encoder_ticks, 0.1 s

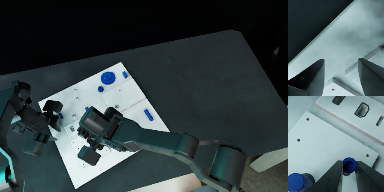R joints 50 109 70 -14 0 0, 307 119 67, 39 46 -79, 77 -64 0, 9. L joints 7 118 88 -68 12 -55, 352 255 43, -12 -23 -96, 89 -45 0, 28. Camera 20 -1 807, 47 -10 -88, -23 -97 -2
2622,3289,2847,1891,2051,2051,9,2127,3395,3046,1272,2190,1422,28

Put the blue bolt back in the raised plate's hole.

2612,3305,2879,1865,2053,2050,0,2127,3395,3046,1272,2190,1422,28
